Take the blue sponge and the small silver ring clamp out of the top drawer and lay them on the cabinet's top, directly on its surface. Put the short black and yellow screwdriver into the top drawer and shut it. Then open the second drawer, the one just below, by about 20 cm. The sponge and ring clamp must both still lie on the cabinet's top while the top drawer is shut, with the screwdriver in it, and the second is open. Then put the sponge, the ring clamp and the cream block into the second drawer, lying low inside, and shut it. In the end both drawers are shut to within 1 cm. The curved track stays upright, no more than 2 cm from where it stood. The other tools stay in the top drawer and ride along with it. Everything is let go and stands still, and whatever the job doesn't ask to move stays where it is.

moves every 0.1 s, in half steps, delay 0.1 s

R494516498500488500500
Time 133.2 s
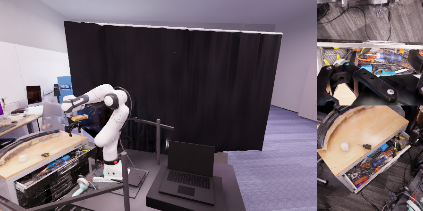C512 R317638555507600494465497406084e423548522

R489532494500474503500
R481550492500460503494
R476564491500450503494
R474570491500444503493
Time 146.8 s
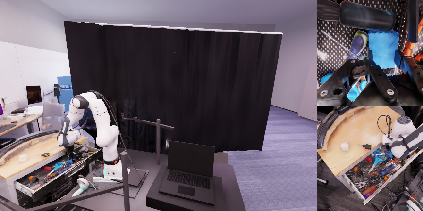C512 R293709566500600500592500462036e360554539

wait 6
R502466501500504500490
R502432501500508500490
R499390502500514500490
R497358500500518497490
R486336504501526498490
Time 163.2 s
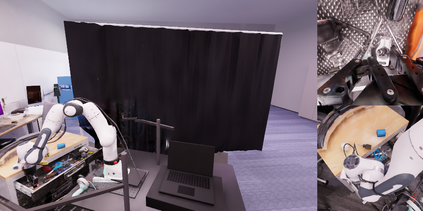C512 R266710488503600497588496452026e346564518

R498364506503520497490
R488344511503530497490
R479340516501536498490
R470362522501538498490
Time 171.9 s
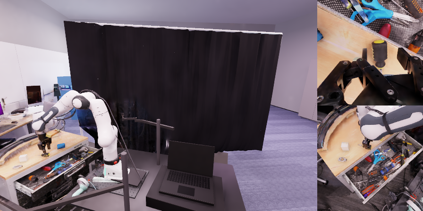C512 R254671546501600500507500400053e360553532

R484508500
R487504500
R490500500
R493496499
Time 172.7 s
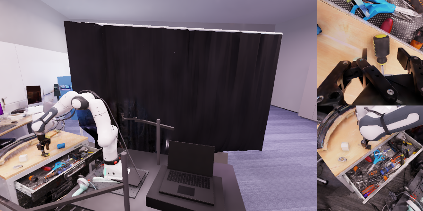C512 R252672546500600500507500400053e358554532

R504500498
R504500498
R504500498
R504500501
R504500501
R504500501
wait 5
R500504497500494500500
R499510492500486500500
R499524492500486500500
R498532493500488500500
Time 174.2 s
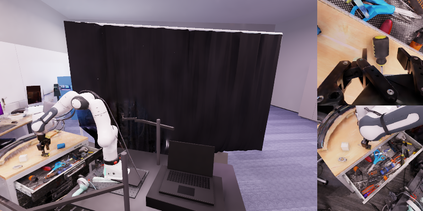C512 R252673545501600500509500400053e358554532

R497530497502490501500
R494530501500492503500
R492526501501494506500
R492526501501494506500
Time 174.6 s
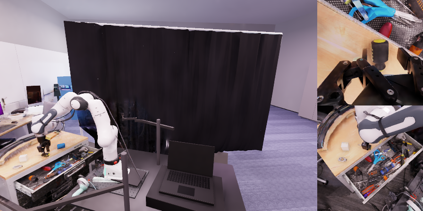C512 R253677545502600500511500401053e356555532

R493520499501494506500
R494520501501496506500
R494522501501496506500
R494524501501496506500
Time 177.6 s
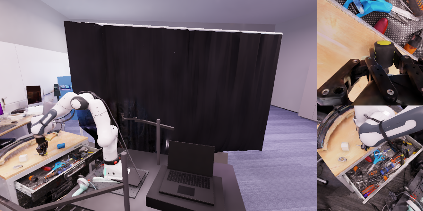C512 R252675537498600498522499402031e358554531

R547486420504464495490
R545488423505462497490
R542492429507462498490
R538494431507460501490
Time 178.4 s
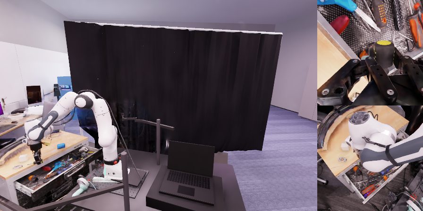C512 R264679511500600497557498418031e363552526

R516564461506460502490
R509572464507460501490
R505576465507462501490
R503576464506464502490
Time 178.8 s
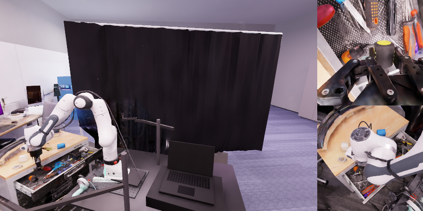C512 R268688504501600498571498430031e361553524

R500572469504468501490
R499568473504472501490
R494562485504480501490
R491556492506486502490
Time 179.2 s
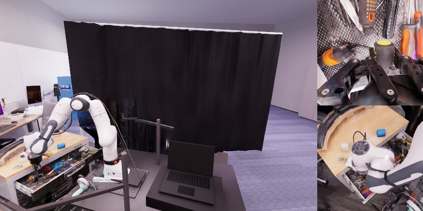C512 R270699498501600498580498440031e355557522

R487542500506490502490
R486534501504494501490
R485528503504496501490
R483526505504496501490
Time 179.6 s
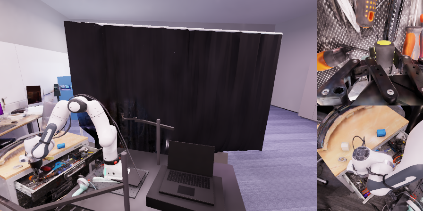C512 R271705498501600498581498442031e351559522

R482522503506496502490
R481520505506496502490
R481520505506496502490
R481522505
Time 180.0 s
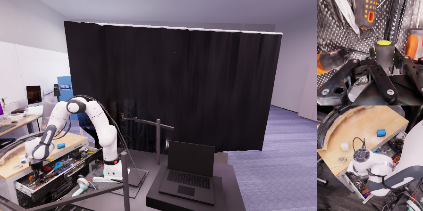C512 R271707498500600498582499443031e350560521

R483526505
R485524506
R485522506
R482514506504498501515
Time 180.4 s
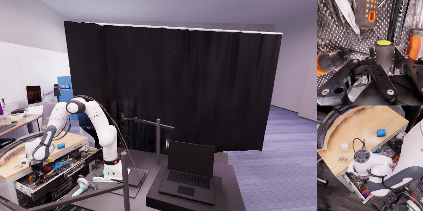C512 R271709497500600498582499443031e349561521

R482510506504498501515
R485508506504498501515
R485506506504498501508
R486504504
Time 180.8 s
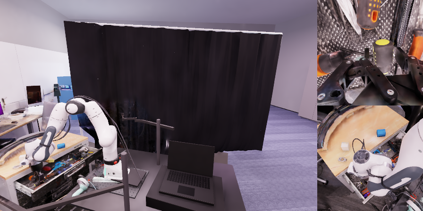C512 R269710498500600499583499444046e348562521

R492502501
hold
hold
R504498501
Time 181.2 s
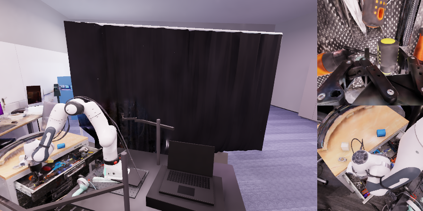C512 R268711498499600500583500444046e347563521

R503498503
R503498503
R503498503
R503498503
R504498501
R504498501
R504498501
R504498501
R504498501
R504496501
R503496500
R502496501
R502496501
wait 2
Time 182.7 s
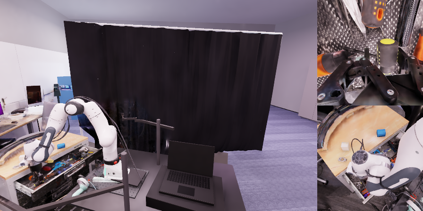C512 R268711498500600500583500444046e347563521

hold
hold
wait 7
R500464500
R500426500
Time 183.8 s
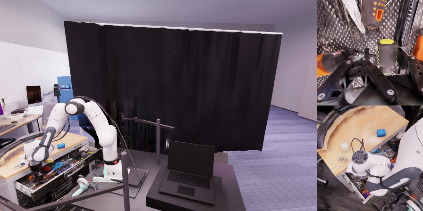C512 R268710498500600500583500444046e349561521

R514398499
R531382497500498500500
R561410495499494502500
R585444494500492503500
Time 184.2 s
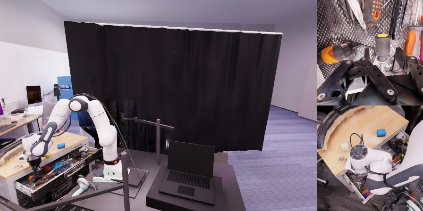C512 R270695499499600502583502444046e357556522

R602478492500492503500
R607496495500490503500
R602502492498490506505
R596500493499488507505
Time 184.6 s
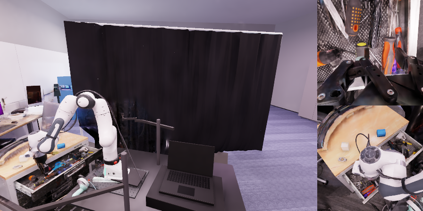C512 R285693499500600503585502448048e368550523

R594498492500488510500
R593494491500488510500
R593494491500488510500
R593492491500488510500
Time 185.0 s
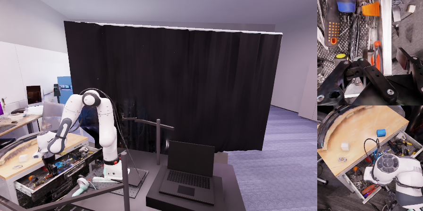C512 R300694499498600504588503452051e378547523

R593492491500488510500
R591492489500488510500
R582508492498490512500
R572524491498490512500
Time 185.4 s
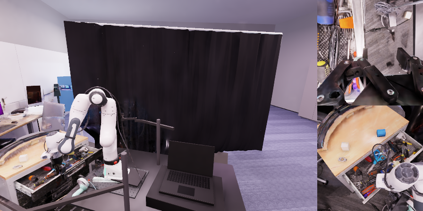C512 R314694499496600505590506458051e387545524

R541550494498494509500
R511568496498496506500
R483562496
R468556495494502501500
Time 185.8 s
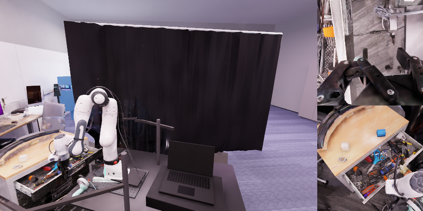C512 R320700501492599507592510461051e387545523

R461540491493502499500
R454526491493502499500
R451516491493502502500
R451512494493500502500
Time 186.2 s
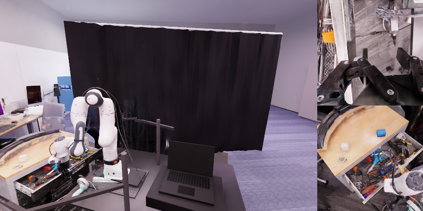C512 R317704502493600506591509460051e380546524

R439514502498502509500
R426518509501502514500
R409524516506504521500
R395528521508508525505
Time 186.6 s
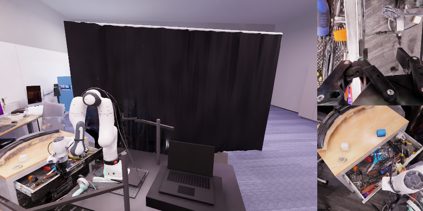C512 R312704504487599509591516461051e375547525

R379528528510510529505
R367528531512512530500
R360528536512512530500
R359528537514510530500
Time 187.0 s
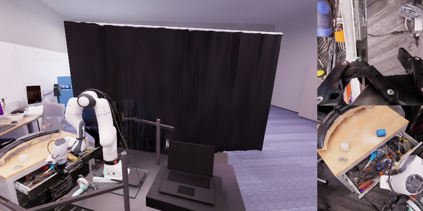C512 R301706509473595515586530458055e367550525

R360530536518510532500
R363530535518508532500
R366532535518508532500
R369532535519508531500
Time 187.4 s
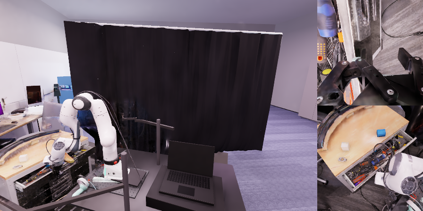C512 R286708515460588523578547458055e359554522

R370532533519508531500
R371532532519508531500
R378534530517508530500
R385534527516506528500
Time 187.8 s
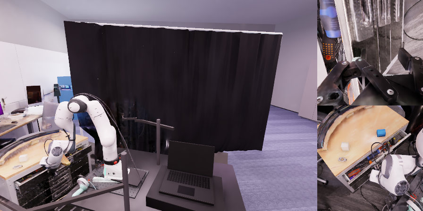C512 R272709521448579533568562460055e352559520

R394536522513506526500
R402534519512504523500
R426532509507502516500
R434530505507502513500
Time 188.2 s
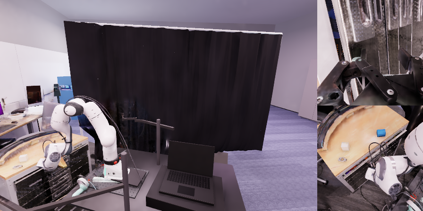C512 R261711525441570540558572462055e347563518

R441528503507500511500
R450526501505500509500
R452524499503500505500
R453522501
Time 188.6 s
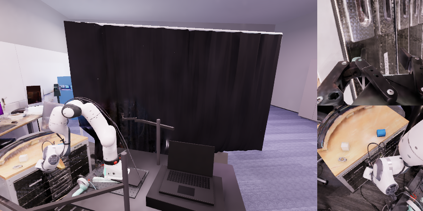C512 R257712527438566542555575463055e344566517

R460522498
R459520500
R455518505
R452518505
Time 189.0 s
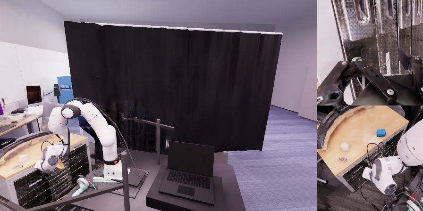C512 R256712527438566542555575463055e343567517

R447518508
R441518509
R440518510
R439518512
R439516512
R440516513
R440514513
R440514513
R440514513
R440514513
R440514513
R467516512
R497518510
R523524513
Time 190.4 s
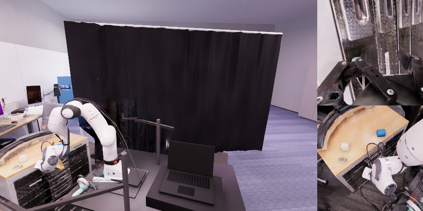C512 R256713526438567541555575463055e343567517

R549530516503498503500
R557550531503500503500
R557566541503500503500
R546578551503500503500
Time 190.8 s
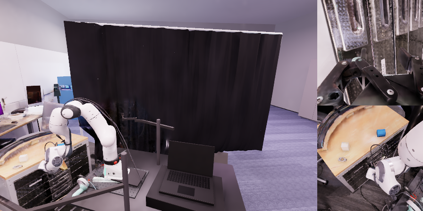C512 R262716531436563543553577464055e342568517

R538588554503500503500
R534592556503500503500
R533592555
R521584550502500501500
